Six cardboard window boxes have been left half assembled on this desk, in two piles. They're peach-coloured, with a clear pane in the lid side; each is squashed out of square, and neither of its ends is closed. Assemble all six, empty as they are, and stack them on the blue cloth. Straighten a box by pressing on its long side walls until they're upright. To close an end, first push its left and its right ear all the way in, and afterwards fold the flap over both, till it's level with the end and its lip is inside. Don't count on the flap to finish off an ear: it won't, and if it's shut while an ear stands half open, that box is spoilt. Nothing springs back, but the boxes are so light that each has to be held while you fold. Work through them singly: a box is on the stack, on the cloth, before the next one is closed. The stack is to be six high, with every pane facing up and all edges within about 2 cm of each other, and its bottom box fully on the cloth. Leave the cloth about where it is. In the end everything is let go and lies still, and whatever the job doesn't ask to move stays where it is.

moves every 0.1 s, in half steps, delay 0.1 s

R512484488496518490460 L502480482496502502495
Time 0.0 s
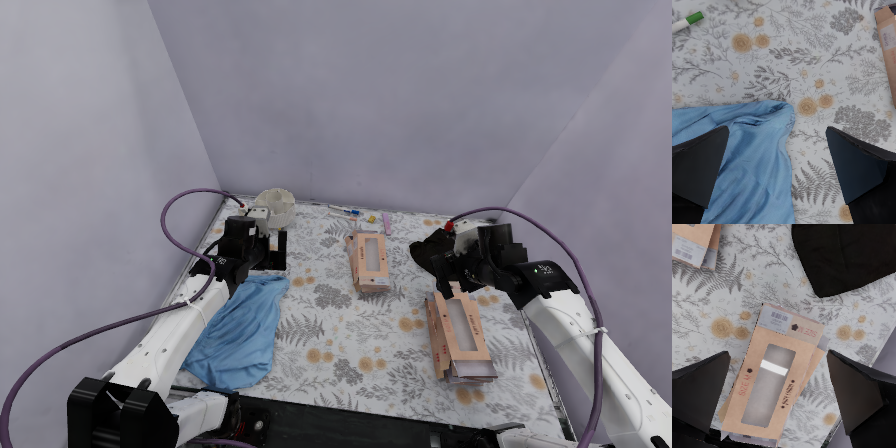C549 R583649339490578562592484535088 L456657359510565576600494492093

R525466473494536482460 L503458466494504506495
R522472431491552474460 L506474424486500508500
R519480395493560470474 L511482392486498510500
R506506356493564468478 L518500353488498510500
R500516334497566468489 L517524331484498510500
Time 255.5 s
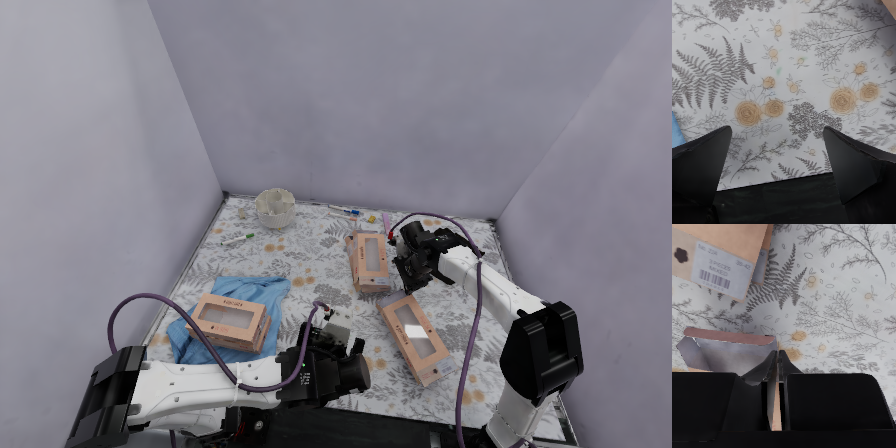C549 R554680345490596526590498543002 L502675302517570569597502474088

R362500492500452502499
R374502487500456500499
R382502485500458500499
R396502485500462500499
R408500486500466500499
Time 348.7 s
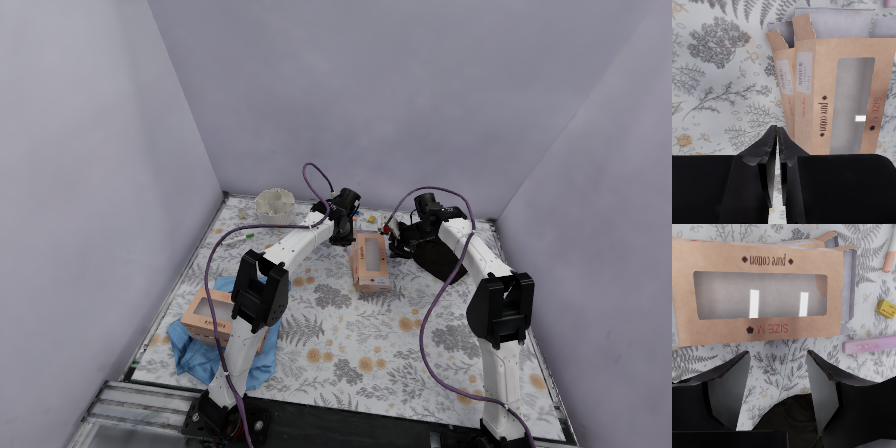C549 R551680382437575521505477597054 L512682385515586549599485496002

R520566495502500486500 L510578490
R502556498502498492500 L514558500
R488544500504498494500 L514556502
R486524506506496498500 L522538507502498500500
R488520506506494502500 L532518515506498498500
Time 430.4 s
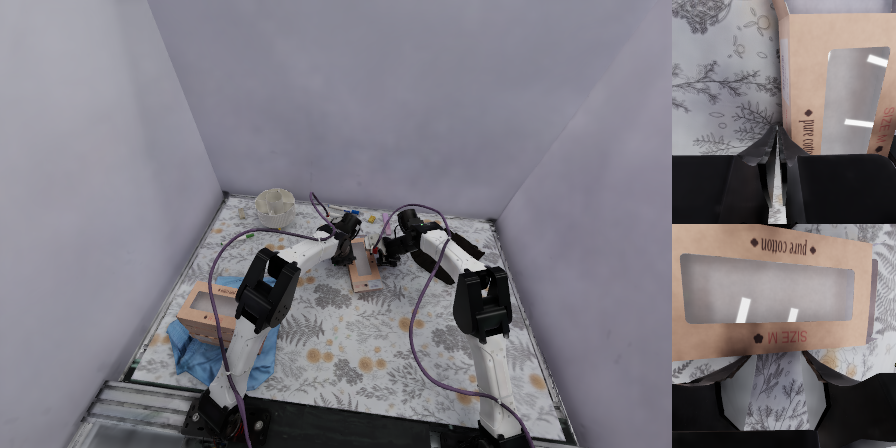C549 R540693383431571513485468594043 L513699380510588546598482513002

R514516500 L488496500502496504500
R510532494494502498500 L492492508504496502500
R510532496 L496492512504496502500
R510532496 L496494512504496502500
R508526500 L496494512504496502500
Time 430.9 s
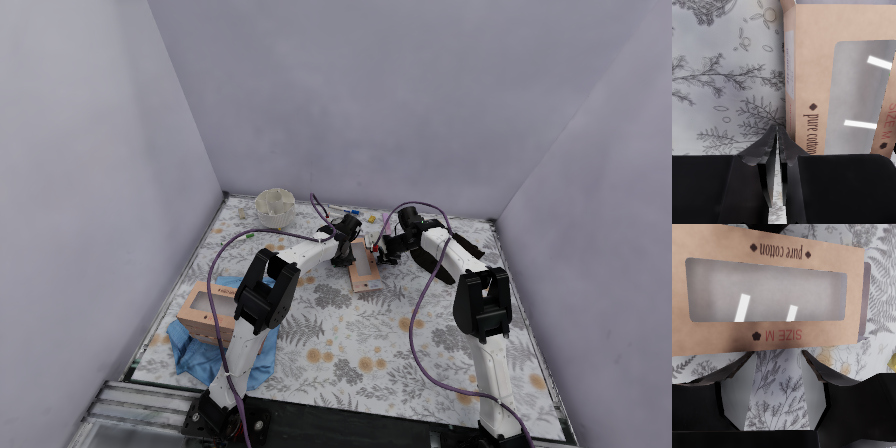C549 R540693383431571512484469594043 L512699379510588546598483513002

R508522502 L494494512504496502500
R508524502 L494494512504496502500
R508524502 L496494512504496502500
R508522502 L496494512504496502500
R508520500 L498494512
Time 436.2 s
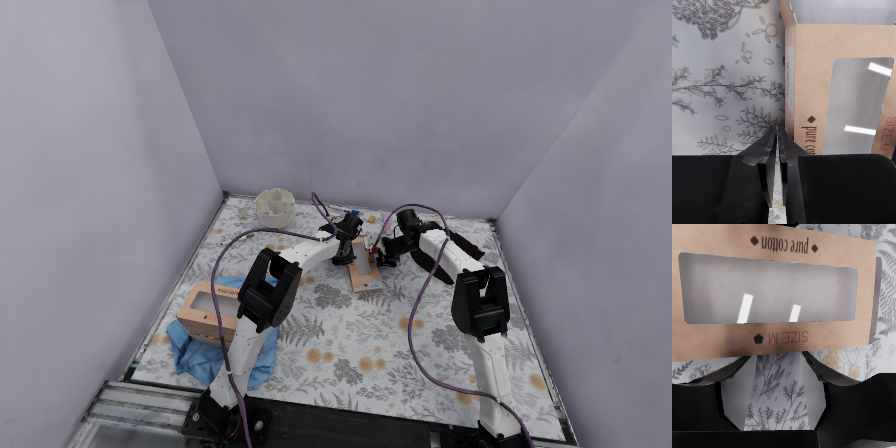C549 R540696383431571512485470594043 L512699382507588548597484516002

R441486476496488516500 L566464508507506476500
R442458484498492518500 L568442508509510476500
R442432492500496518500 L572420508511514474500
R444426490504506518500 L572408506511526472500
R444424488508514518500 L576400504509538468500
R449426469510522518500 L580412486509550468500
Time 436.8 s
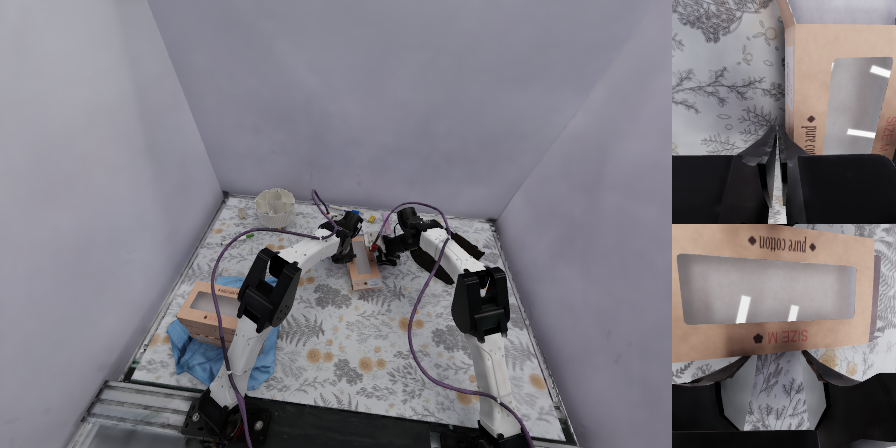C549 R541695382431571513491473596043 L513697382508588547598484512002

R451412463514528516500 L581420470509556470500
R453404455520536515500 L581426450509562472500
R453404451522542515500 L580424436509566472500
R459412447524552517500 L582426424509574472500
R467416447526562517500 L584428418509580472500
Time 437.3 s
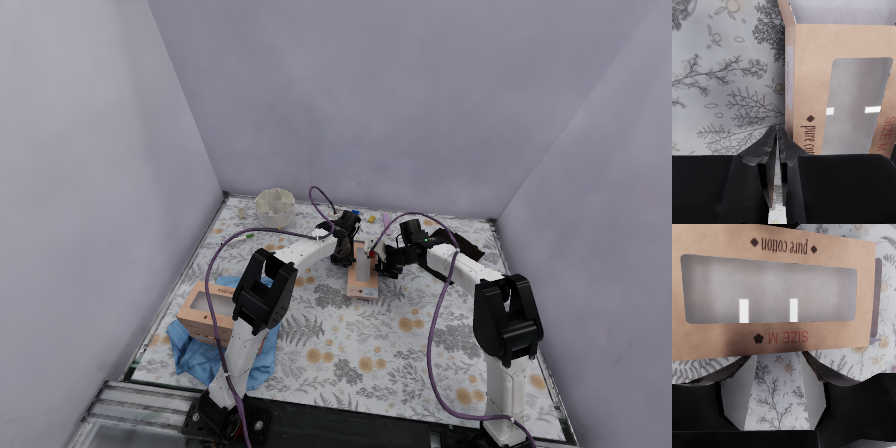C549 R542691367439573530518475595043 L515695375524589538597482483002

R470420443529574519500 L586436406507588472500
R476420443529584521500 L583440396505592472500
R478420441531594523500 L577448380499598474500
R480420441531600527500 L568452366491600476500
R484430432527606525500 L570448364491602476500
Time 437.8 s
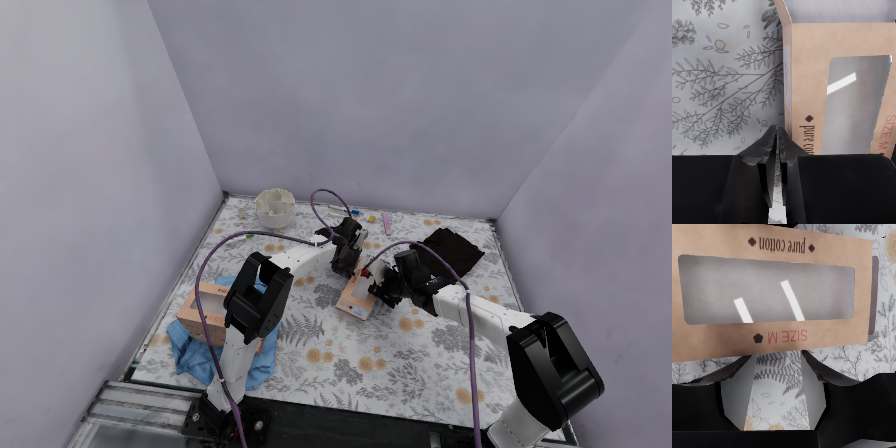C549 R542690346458574552553473581043 L520695363538589525582480446002

R490442422525610525500 L570446358489604476500
R484436428525612529500 L570450356485602478500
R478430437527610531500 L570456354481600478500
R483442444529606527500 L568454356479594479500
R491454450529604521500 L564460356477588481500
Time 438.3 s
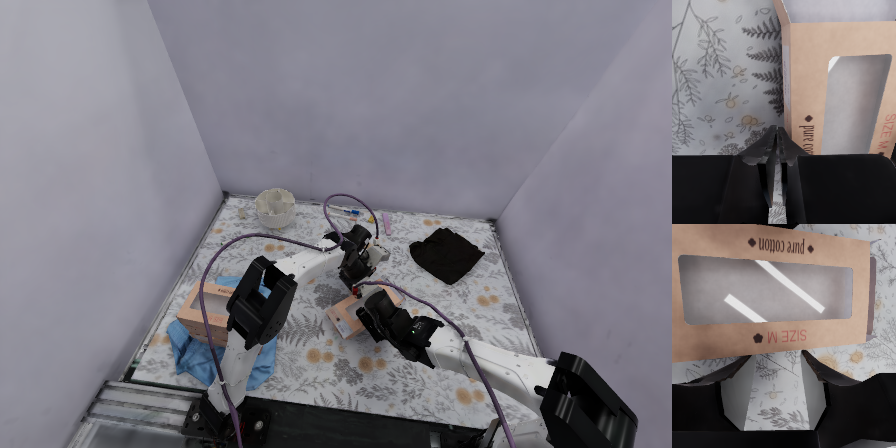C549 R538688324489574567585472544043 L528692349545589502544479413002

R495462458528594515500 L556472356474580483500
R497472462526586511500 L550482359472576487500
R501478472528574507500 L544488363470568489500
R505478478528566503500 L542486367470562489500
R508484492530556501500 L535490379470554489500
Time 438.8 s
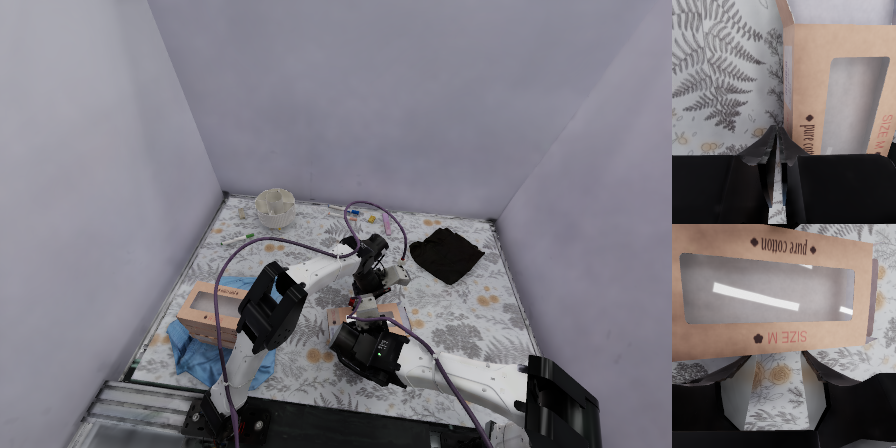C549 R534688308519573565596472504043 L536693335542589483504479402002

R508490504530550499500 L527496389468550491500
R509498520530542497500 L523504405468540493500
R509502534528534493500 L522510419468534495500
R515504536532522493500 L510510430476524499500
R521506533534512491500 L500506434482516498500
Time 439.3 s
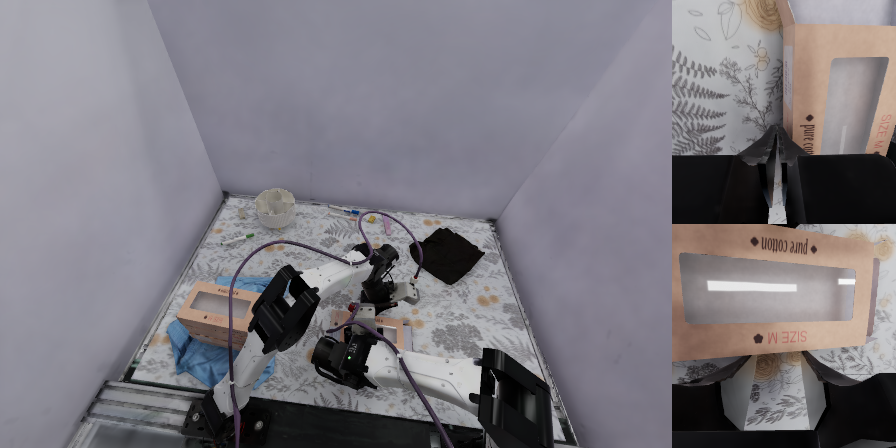C549 R532693305532573560595471486043 L539698332539588474486478403002

R523496533536506493500 L496502430480510501500
R525492535534504491500 L492508428478508503500
R525492529530504491500 L494504438480506503500
R527494523524504491500 L497510448484506500500
R530494499514504488500 L504502482494506498496
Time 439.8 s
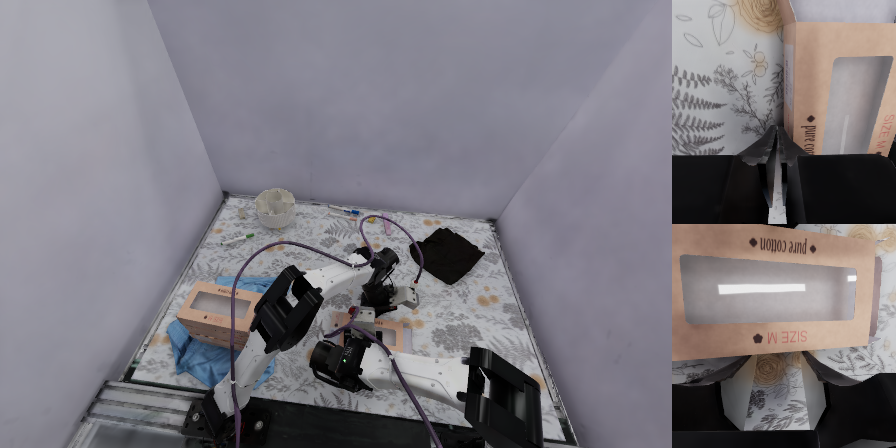C549 R532695305532572562595472483043 L539699331539588475484480403002

R535494477502504486500 L512494516504506494500
R525474469502502488500 L511482530502506496500
R515454464502500492500 L511472540498506498500
R507438472504498494500 L519438548500504494500
R504424486506498498500 L521410549502500490500
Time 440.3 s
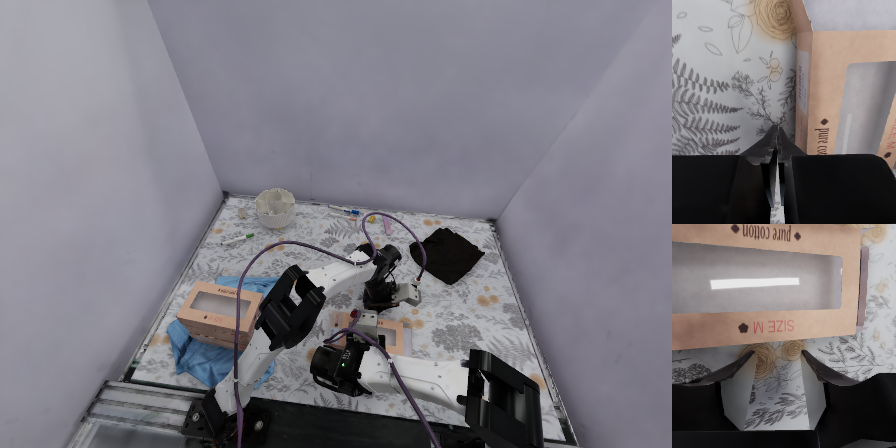C549 R533692301536571561593468482043 L543696339540589477482483403000

R510434496506500498500 L513420528500500492500
R514450498506500498500 L504446504498502494500
R516466498 L494480482492504500500
R516474498 L491496478490504502500
R512476500506500500500 L496496482492504500500
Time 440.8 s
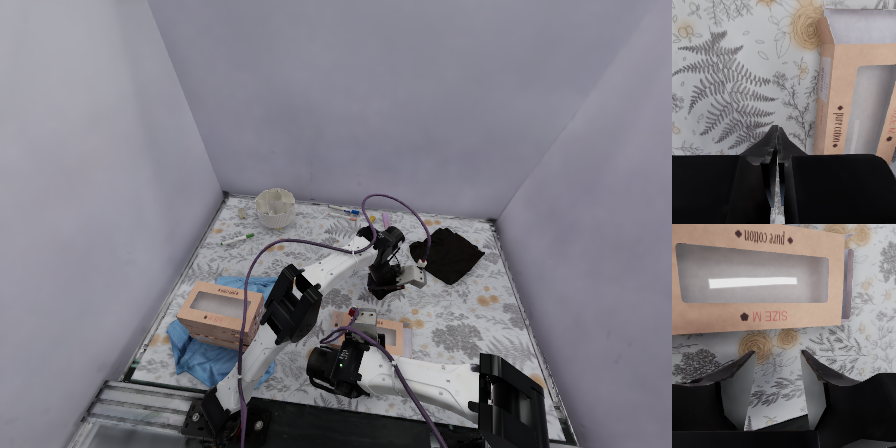C549 R534688301537571560593467482043 L544688343543588480482486403000

R510476500506500502500 L498494486492502500500
R508478500506500502500 L502494488494502498500
R506484502506498500500 L504494492496502496500
R506494502 L508490494498502494500
R506502502504498496500 L510490496498502494500
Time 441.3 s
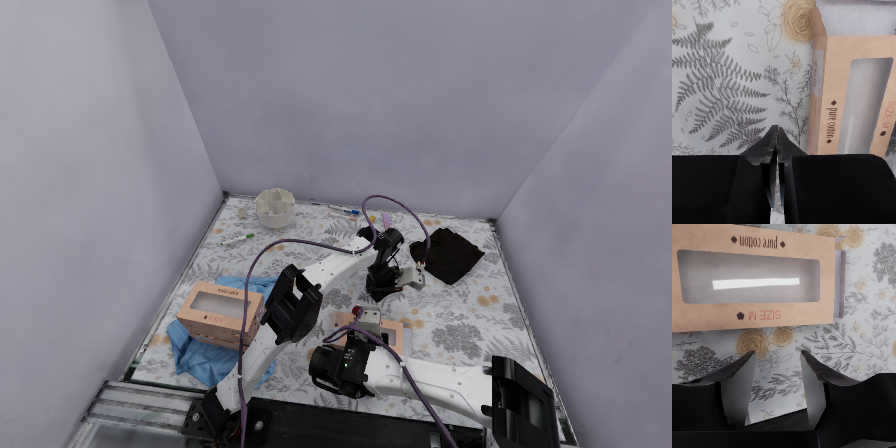C549 R534685300535571561593470481043 L543689341541588477482483403000

R506504502 L508492498
R506504502 L506492498
R504504502 L504494500
L502496500
L502496502
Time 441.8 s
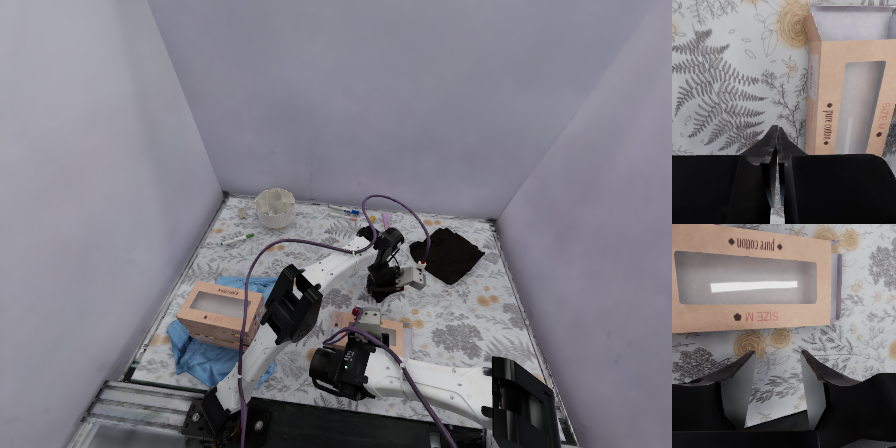C549 R535685301536569562593468481043 L544688341542587476481482403000

L502496502
L502498502
hold
hold
hold
R496508494488498508460 L506482504498478496500
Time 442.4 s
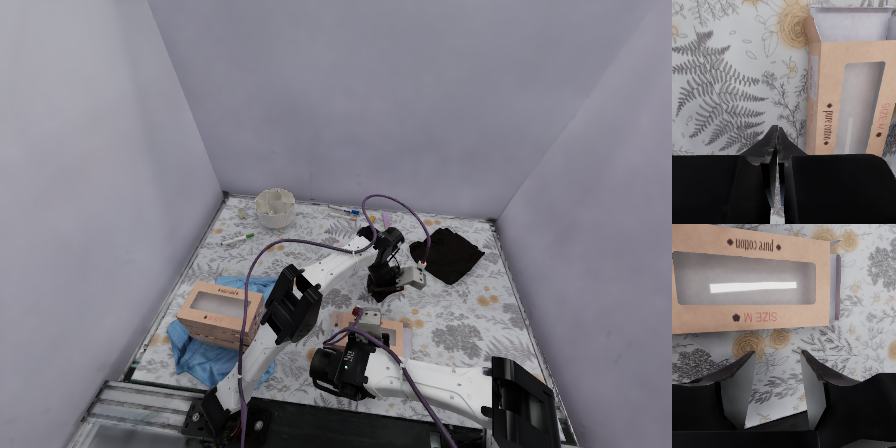C549 R535685301536569562593468481043 L544688341543587476481483403000

R496512490476494515460 L512464508494456490500
R494504492469492527471 L492460500488436490500
R488488496463488539500 L468454495488422490500
R490484508459488551500 L438454492488408490500
R490488516458484557500 L422462494488394488500
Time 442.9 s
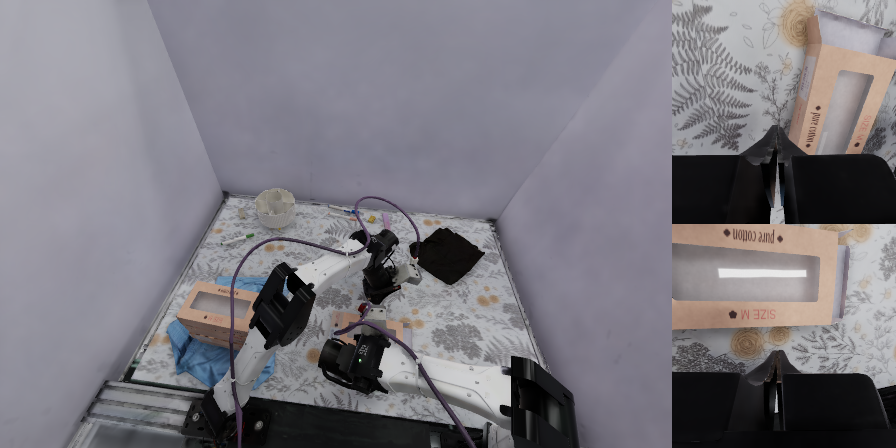C549 R537684301526580555597479486000 L538687337548586482511474404000

R499496524456482561500 L406476491488384488500
R501498532456480567500 L398490491486376490500
R501496538458482569500 L396496489486378490500
R499492544464482571500 L396498489488378490500
R495496546468482567500 L402500491490388490500
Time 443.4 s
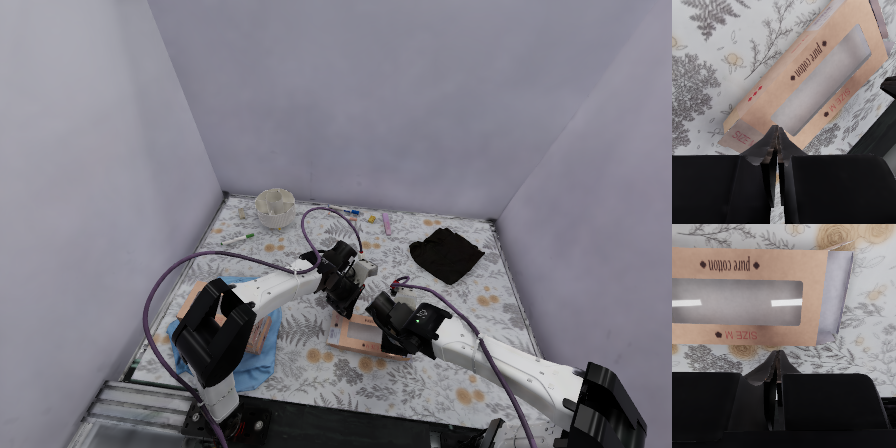C549 R547685310496595531598510483000 L511686326553585507570461440000

R493502544472484563500 L406504491492398490500
R489510534477484555500 L422508500496414492500
R485522524481486547500 L430516504498426492500
R478516513489486536500 L454528507498446498500
R474500509495490528500 L470538507496464502500
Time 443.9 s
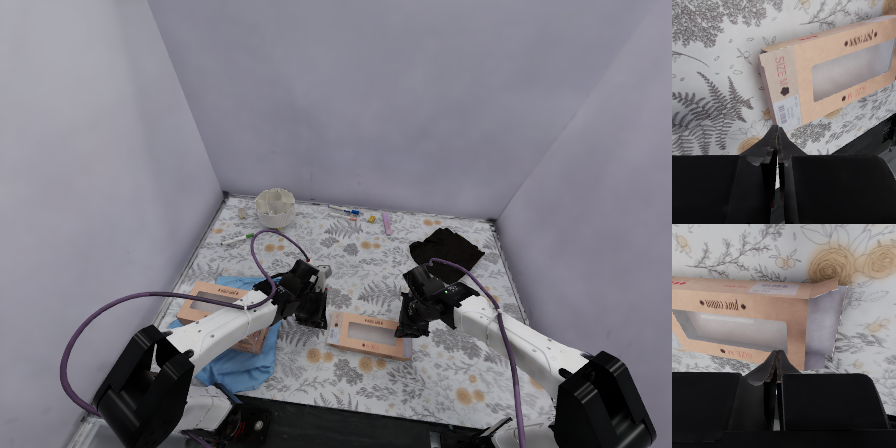C549 R551688316477595520594527479000 L498687321550584524586456476000

R472488511501490522500 L486532512498476502500
R474488511500490518500 L490524514502484502500
R478490511502492516500 L488522512502486504500
R478490511502492516500 L488520512502488506500
R480490513502492516500 L486520510502490506500
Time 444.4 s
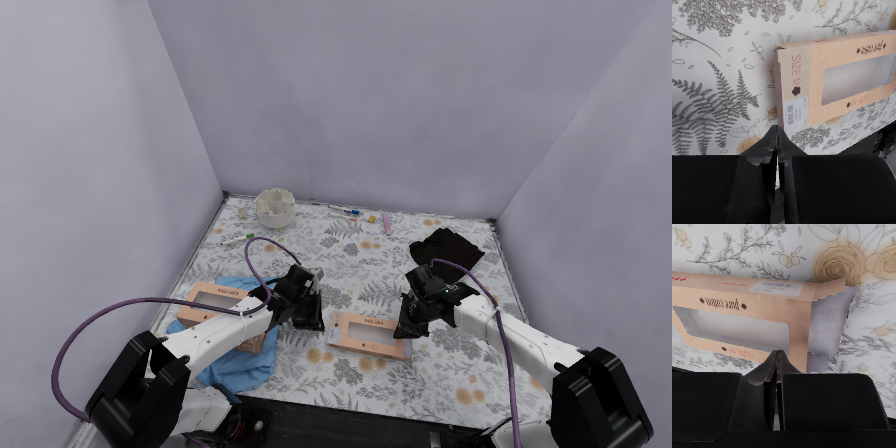C549 R550688316474595519593530479000 L498688321549583525587454481000

R480490511502492514500 L486520510502490506500
R482492510502492512500 L488518508502492506500
R486494508500494510500 L492514506502494504500
R488494506500496508500 L496506506
R494494506
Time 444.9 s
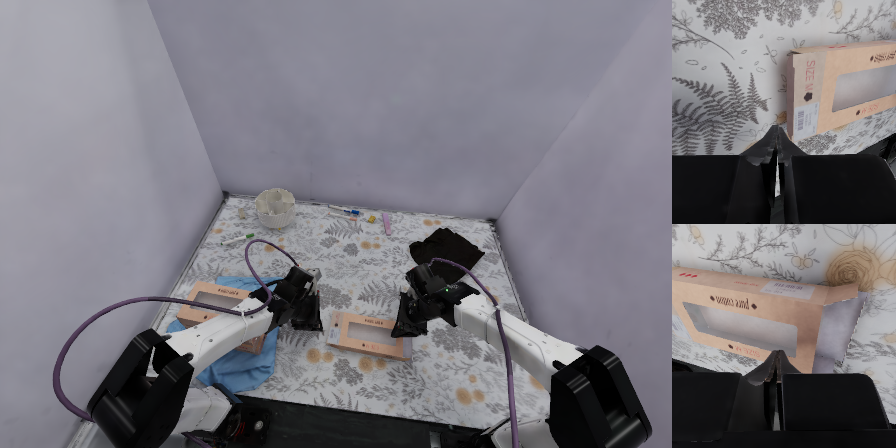C549 R548688316468593518592535482000 L496691322546584528589457485000

R494492506
R498494506
R500496504
hold
hold
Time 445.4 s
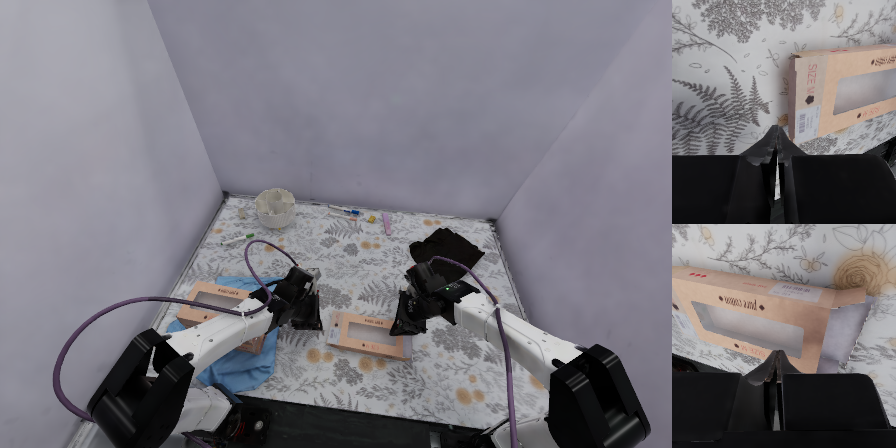C549 R547687317466592518592537483000 L496691323546584529589457485000

hold
R500514504 L508520510498500496500
R498526506502498498500 L517540522498498494500
R502536504500498496500 L534544515494502486500
R508542496498498494500 L554530505491506476500
R518542484494498490500 L560510494493506472500
R525544475492500486500 L558500488495506472500
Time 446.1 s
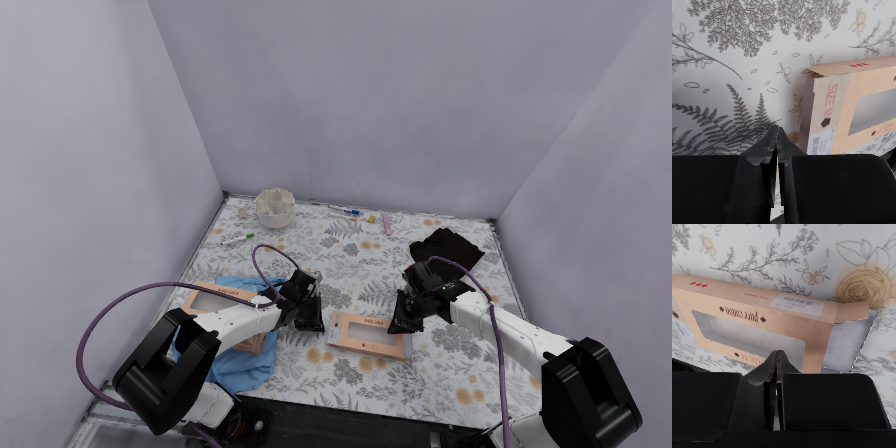C549 R546690319466592519592537484000 L499699324549584525587453488000

R525532475494500488500 L544478497502502486500
R523522477496500490500 L536456505506500498500
R521520479496500490500 L534444509510500506500
R521522479496500490500 L532432513512498512500
R521522479496500490500 L534434509512500514500
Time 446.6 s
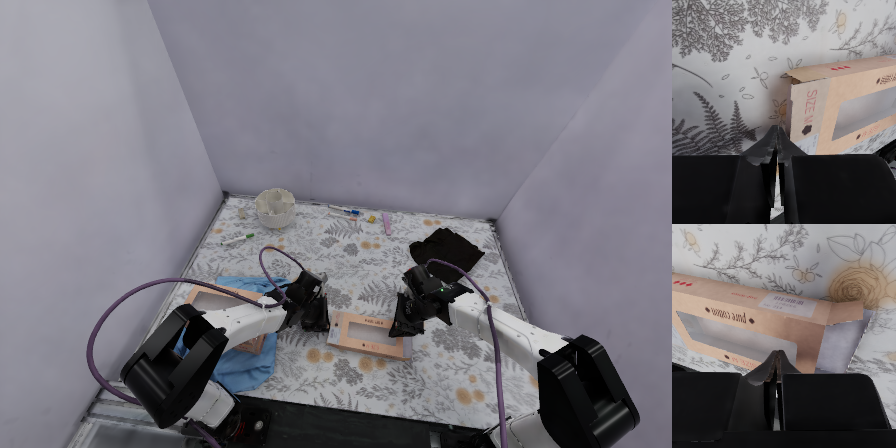C549 R547692318468593518592535484000 L503698323547585525588454489000

R521522479496500490500 L542432507510502512500
R519522479496502490500 L552438505508504508500
R519522477494502490500 L562442502508506504500
R519522479494502490500 L570446494504512492500
R517522480494502490500 L580450486501520480500
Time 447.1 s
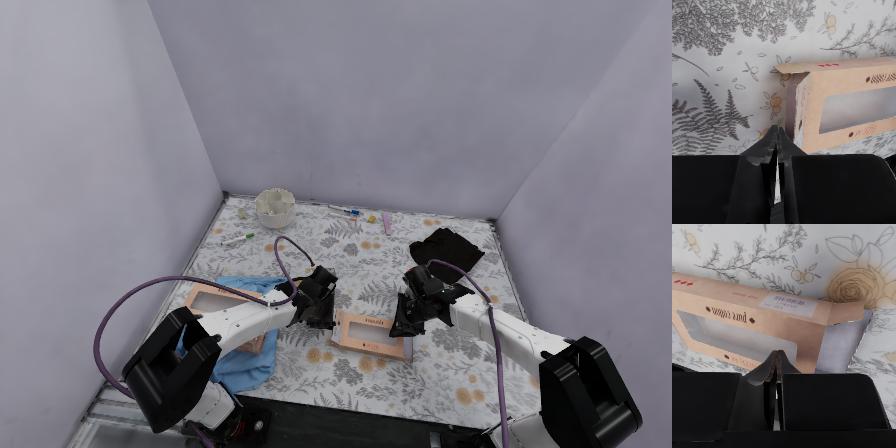C549 R548692318467593519592536485000 L504692323535590527594468486000

R517522480492500490500 L561444530501518458500
R517520480492502490500 L526440577503512446500
R518520482490502490500 L503468620501498456500
R517520480490502490500 L500498636501492468500
R517520480490502490500 L522504587503502480500
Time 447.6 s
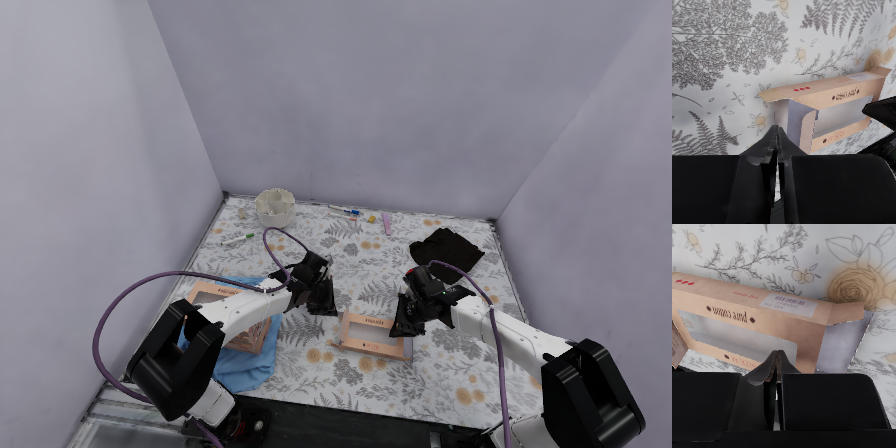C549 R548692318467592520592536485000 L505690337550582527586450492000

R517520480490502490500 L531492543506510486500
R517520480490502490500 L530472515510512488500
R517520480490502490500 L526462513512510488500
R517520480490500490500 L524464513510510490500
R517520480490502490500 L522466511510510492500
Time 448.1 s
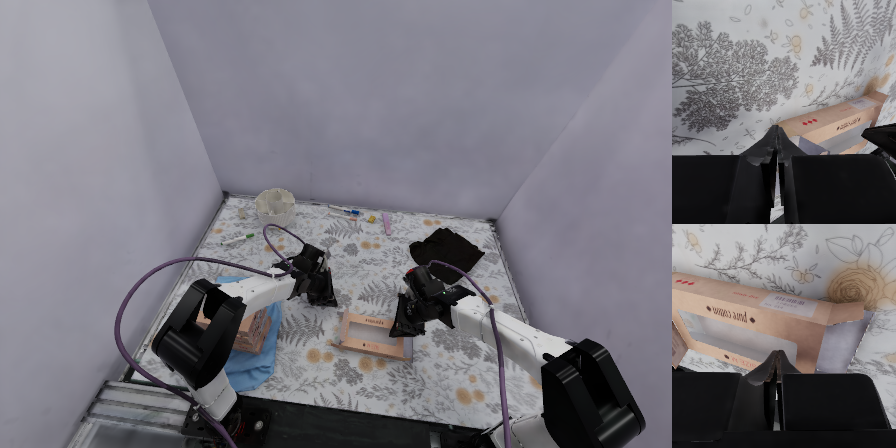C549 R548692318467592520592536485000 L507693341553581525584447492000

R517520480490500490500 L518470512510508492500
R518520482490502490500 L512480506506506496500
R517520480490502490500 L506490500
R518520482490500490500 L502492498
R518520482490500490500 L500494498
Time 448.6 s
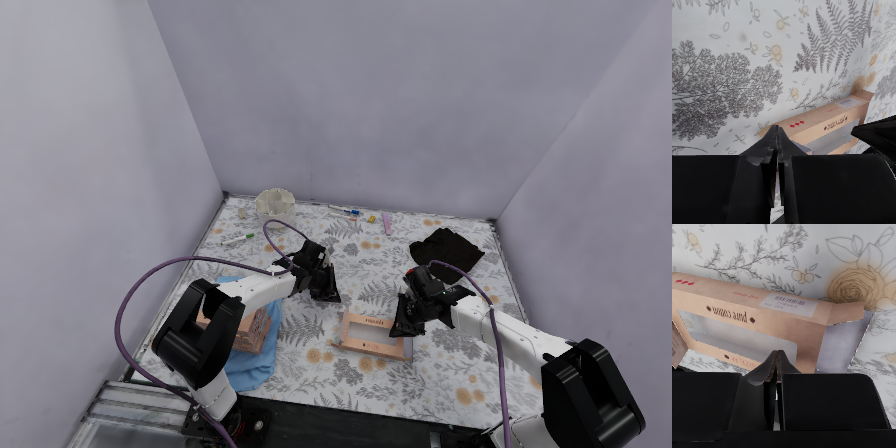C549 R548692318467592520592536485000 L509690343557578527582445487000

R518520482490502490500 L498498496
R518520482490502490500 L498498496
R518520482490500490500 L498498496
R518520482490500490500
R518520482492500490500 L498502496
R516520482492500490500 L498504496
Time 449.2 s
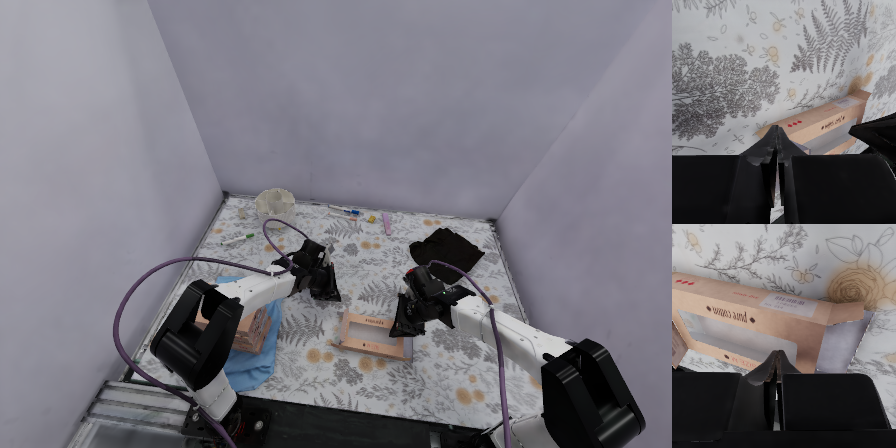C549 R548692318467592520592536485000 L509689343557578527582444487000

R516520482490500490500 L500504498
R517520480490502490500
R517520480490502490500
R518520482490500490500
R518520482490502490500
R518520482490500490500
R518520484490500490500 L496532498498498502500
R520520485490500490500 L494562496496498502500
R520520487490500490500 L494576488494496504500
R520520487492500490500 L495590478492494506500
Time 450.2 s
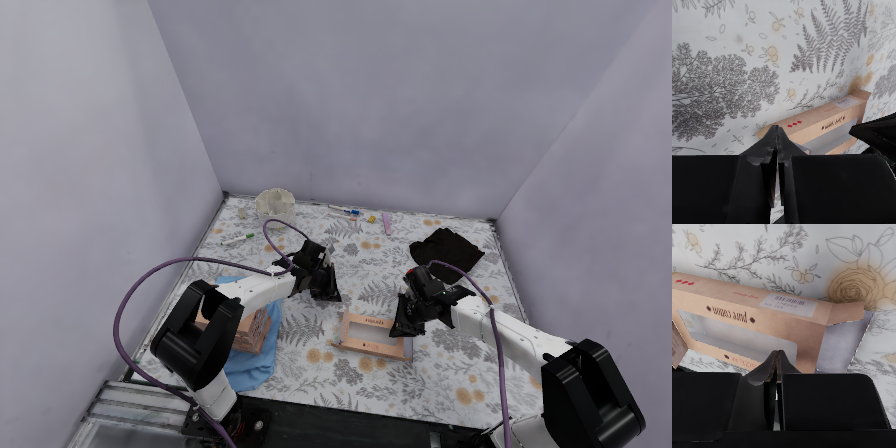C549 R548692318467592520592536485000 L509692343557578527582444487000

R520520487490500490500 L493566468494494506500
R520520487492500490500 L493536466502492504500
R520520487492500490500 L489520466504492504500
R520520487490500490500 L485508464506490502500
R520520485490500490500 L493502468506492500500
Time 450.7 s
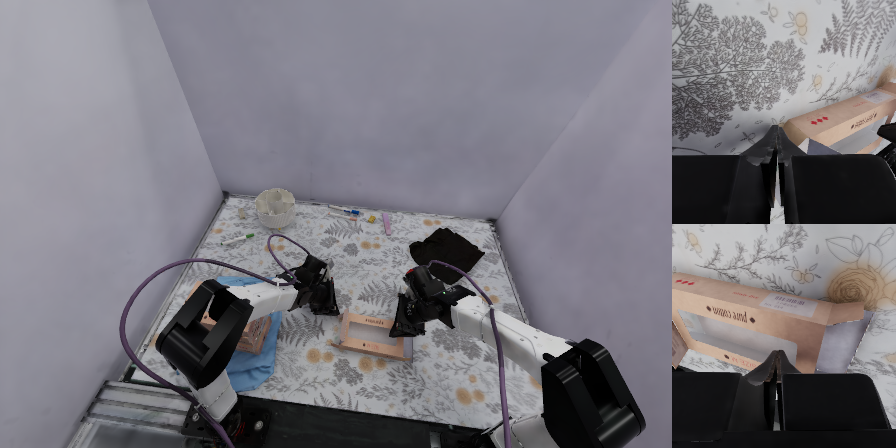C549 R548692318467592520592536485000 L508699334554580525584447489000

R520520485490500490500 L499506472504492500500
R520520487492500490500 L512510482502494500500
R520520487492500490500 L522510491502494502500
R520520487490500490500 L526508501504494500500
R520520485490500490500 L528506509504496500500
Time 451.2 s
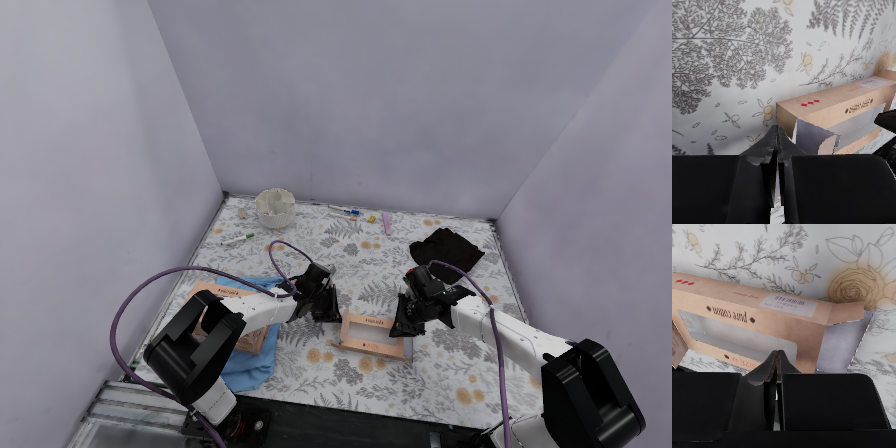C549 R548692318467592520592536485000 L512698329555580526584447488000

R520520485490500490500 L510512500500498502500
R520520487492500490500 L496518484498500504500
R520520487492500490500 L459504465492498502500
R520520487492500490500 L425490448486494502500
R520520485490500490500 L420476418490490504500
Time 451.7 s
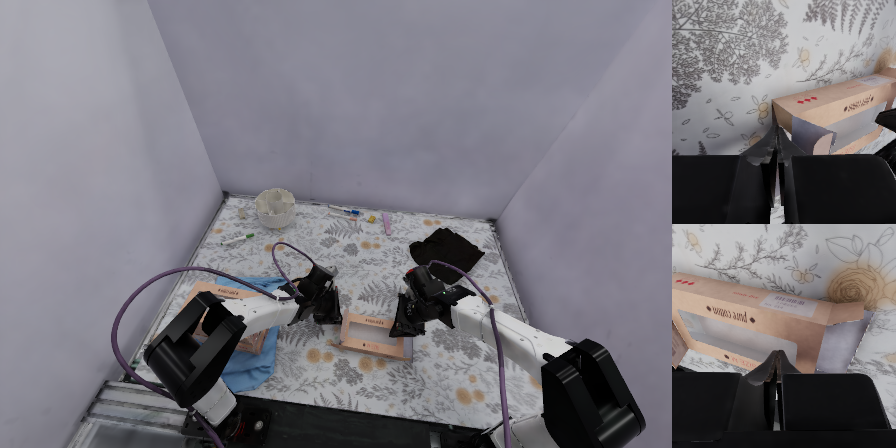C549 R548692318467592520592536485000 L507696325554580526584447489000

R520520485490500490500 L433466404496488506500
R520520485490500490500 L459486389500496504500
R520520487492500490500 L471514385498498504500
R520520487492500490500 L474558411494500506500
R520520487492500490500 L478588437492500508500
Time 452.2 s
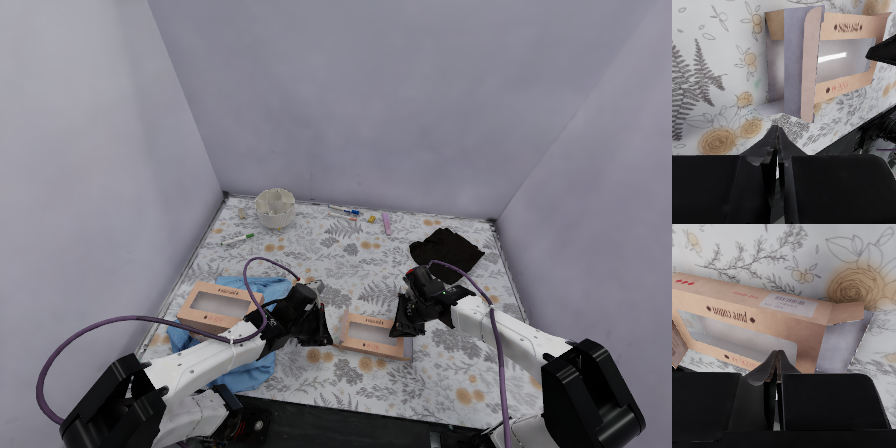C549 R548692318467592520592536485000 L502691306557578527582445485000

R520520485490500490500 L496568496496500504500
R520520485490500490500 L513532544502500496500
R520520485490500490500 L522506573506496494500
R520520487492500490500 L524494583508496492500
R520520487492500490500 L528492569508496494500
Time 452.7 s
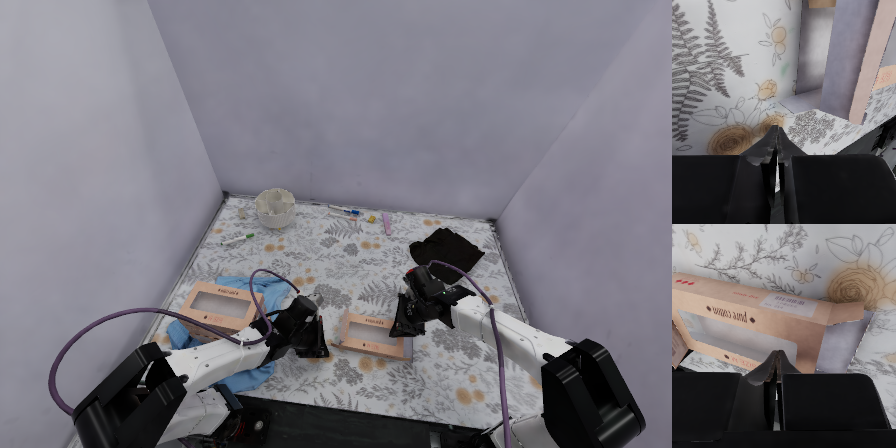C549 R548692318467592520592536485000 L502698310555580526584446488000

R520520487492500490500 L527500549504496496500
R520520485490500490500 L531506531504496500500
R520520485490500490500 L535506523504494500500
R520520485490500490500 L536506515504496500500
R520520487490500490500 L536504507
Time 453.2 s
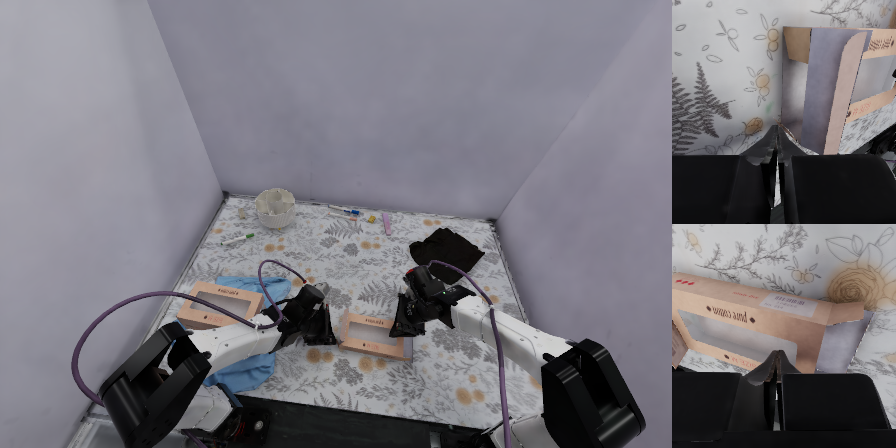C549 R548692318467592520592536485000 L508698315555579527583446487000

R520520487492500490500 L516510506502500502500
R520520487492500490500 L502514504498504506500
R520520487492500490500 L464498503496502512500
R520520485490500490500 L426484502494500518500
R520520485490500490500 L406458509499494534500
